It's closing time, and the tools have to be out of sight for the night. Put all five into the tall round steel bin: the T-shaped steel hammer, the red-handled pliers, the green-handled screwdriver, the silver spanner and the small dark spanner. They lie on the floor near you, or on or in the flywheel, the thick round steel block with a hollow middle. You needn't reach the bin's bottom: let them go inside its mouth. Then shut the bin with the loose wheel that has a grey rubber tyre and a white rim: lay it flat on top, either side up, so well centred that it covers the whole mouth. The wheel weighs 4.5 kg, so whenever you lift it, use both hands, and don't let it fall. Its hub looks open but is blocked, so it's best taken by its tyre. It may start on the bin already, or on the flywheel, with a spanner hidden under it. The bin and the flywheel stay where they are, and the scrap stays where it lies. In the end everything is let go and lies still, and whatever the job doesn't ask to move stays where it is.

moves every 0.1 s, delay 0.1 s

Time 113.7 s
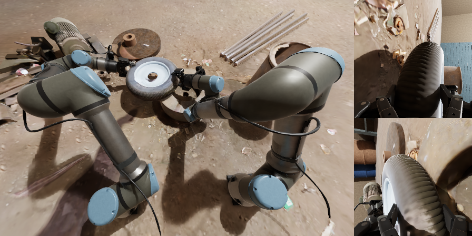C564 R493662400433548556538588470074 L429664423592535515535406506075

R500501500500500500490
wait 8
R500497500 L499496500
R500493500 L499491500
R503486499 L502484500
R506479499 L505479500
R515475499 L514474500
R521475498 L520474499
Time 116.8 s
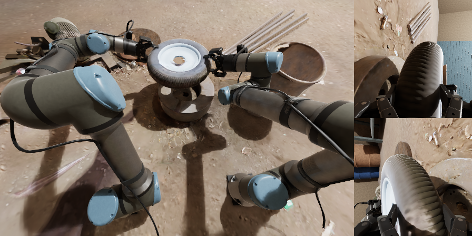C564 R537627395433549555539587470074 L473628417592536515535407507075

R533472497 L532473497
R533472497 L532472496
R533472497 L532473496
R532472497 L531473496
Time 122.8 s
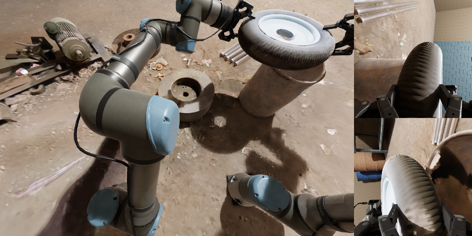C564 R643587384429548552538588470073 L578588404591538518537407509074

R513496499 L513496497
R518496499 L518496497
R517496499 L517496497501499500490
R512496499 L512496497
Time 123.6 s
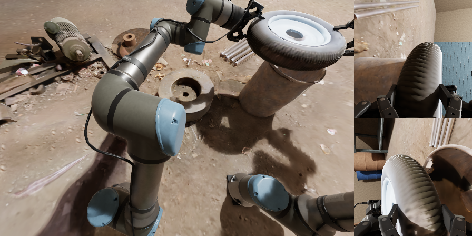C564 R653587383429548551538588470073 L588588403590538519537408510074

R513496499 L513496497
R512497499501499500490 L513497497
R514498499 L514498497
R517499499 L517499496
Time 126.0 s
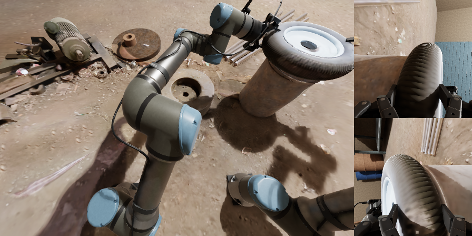C564 R674597381428548550538588471073 L609599400590538520537408510074

R502502501 L502501498
R502501500 L503500498
R502501500 L503500498
R502501500 L502500498
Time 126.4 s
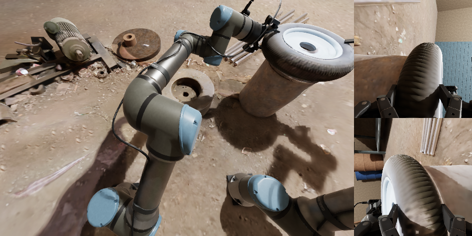C564 R675599381428548550538588471073 L609600400590538520537408510074

L502499499
R501500500 L502499498
R501500500 L502499499
L502499498
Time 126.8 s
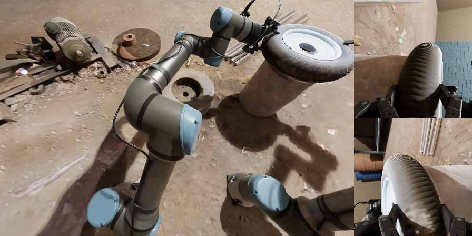C564 R675600380428548550538588471073 L610601400590538520537408510074

R501500501 L502499498
R501500501 L502498498
R501500501 L502499498
R501500500 L502499498
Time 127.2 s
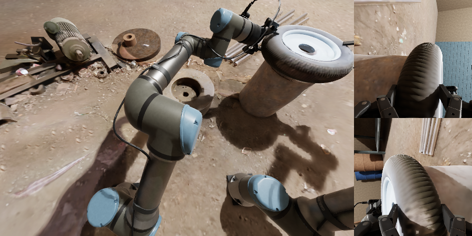C564 R676601381428548550538588471073 L610602400590538520537408510074

R501500500 L502499498
L502499498
L502497498
L502497498
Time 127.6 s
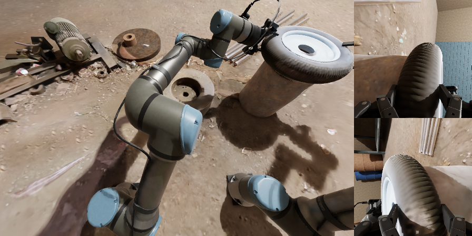C564 R676602380428548551538588471073 L610603400590538520537408510074

R501498500 L502497498
L501497498
L501497498
L501497499
L501497499
L501498499
L500498499
L500498499
R500500500 L501499499
R500501500 L501500499
R500501500
R500502500 L500501499
R499502500 L500502499
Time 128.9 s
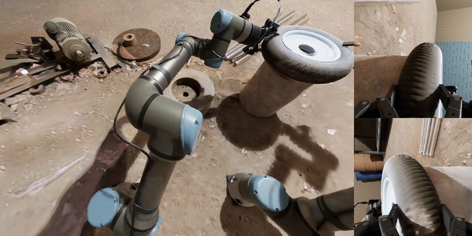C564 R676602380428548551538588472073 L611603400590538521537408510074

R499503500 L500502499
R499502500 L501502499
R499503500 L501502499
R500500500 L500500500
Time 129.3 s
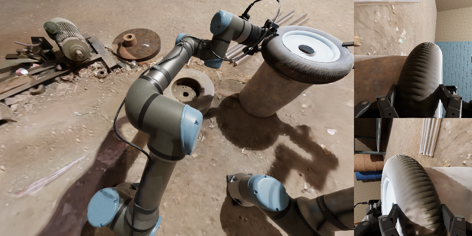C564 R676602381429548551538588472073 L611603400590538521537407509074

hold
hold
hold
hold
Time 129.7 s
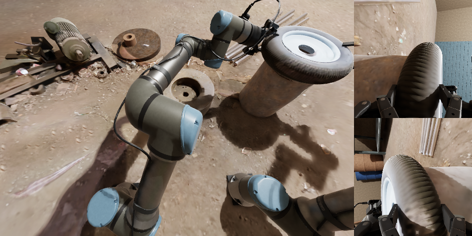C564 R676602381428548551538588472073 L611603400590538521537407509074

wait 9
R500500500500500500515 L500500500500500500514
R500500500500500500515 L500500500500500500514
R500500500500500500515 L500500500500500500514
R500501500500500500505
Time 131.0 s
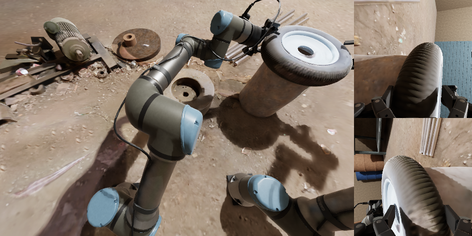C564 R676602381428547551538588472085 L611603399590538521536407509086

R500502499 L499503501
R500502499 L499503501
L499503501
L500503501
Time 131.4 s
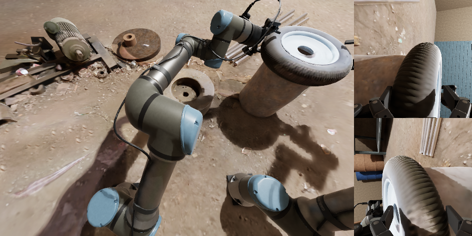C564 R676602381428547551538588472087 L611602399590538521536407509088

L500502501
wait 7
R505498499 L495498501
R509495498 L490497502
R514494497 L486495503
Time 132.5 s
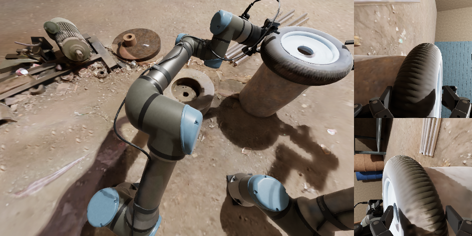C564 R677601380428547551538588472087 L610603400590538521537407509088

R514496497 L486493503
R522489495 L479485505
R529481493 L472478507
R535476491 L466472508
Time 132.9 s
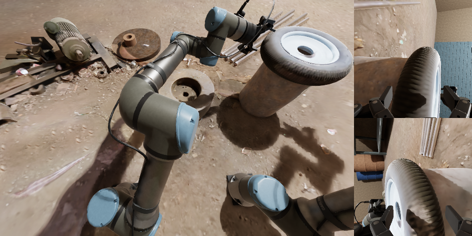C564 R683597379428547551538588472087 L604600402590538521537407509088

R534476491 L466472508
R522486495 L478481505
R510496499 L490491502
R501503501
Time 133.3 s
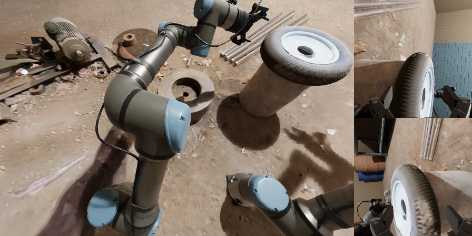C564 R693590376429547551538588472087 L594592405590538521537407509088

R501502501
R500502501
R500503501
R500502501
hold
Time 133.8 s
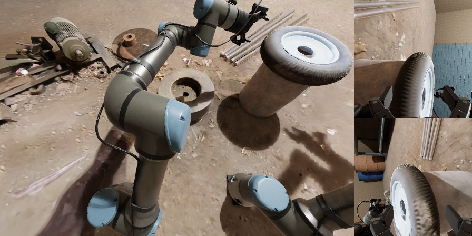C564 R693590376428547551538588472087 L594592405590538521537407509088

hold
hold
hold
hold
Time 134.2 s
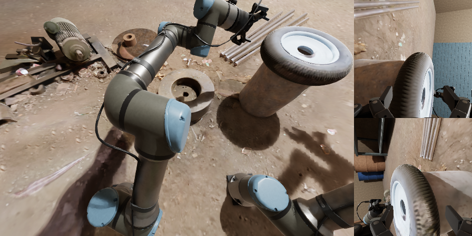C564 R693590376428547551538588472087 L593592404590538521537407509088

hold
hold
hold
hold
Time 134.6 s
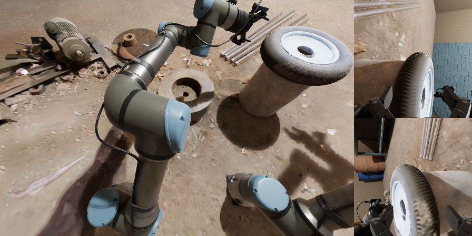C564 R693590376428547551538588472087 L593592404590538521537407509088

hold
hold
hold
hold
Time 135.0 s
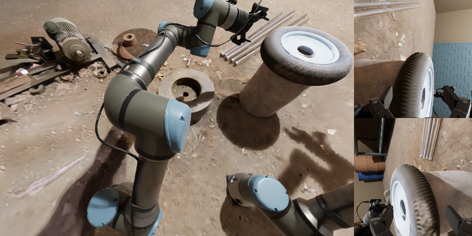C564 R693590376428547551538588472087 L593592404590538521537407509088

done
